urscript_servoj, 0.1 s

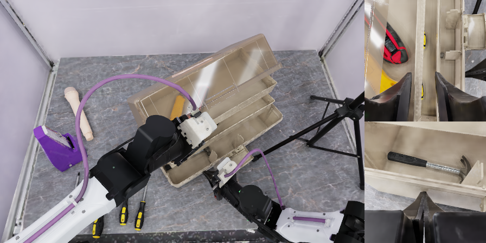R joints 54 86 14 59 13 3, 237 -32 76, 73 64 -24, 66 -75 0, 0. L joints -46 77 66 -19 4 16, 285 12 239, 55 -67 -50, -82 -54 -19, 28. Camera 28 37 842, 45 0 -89, -3 -100 -1
servoj([0.9488, 1.5076, 0.2442, 1.0262, 0.2313, 0.0445]) # right
rq_move(255) # right
servoj([-0.7995, 1.3478, 1.1555, -0.3306, 0.0630, 0.2735]) # left
rq_move(174) # left

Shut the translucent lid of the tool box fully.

servoj([0.9497, 1.5059, 0.2351, 1.0083, 0.2242, 0.0409]) # right
servoj([-0.7987, 1.3451, 1.1500, -0.3240, 0.0601, 0.2658]) # left
rq_move(175) # left
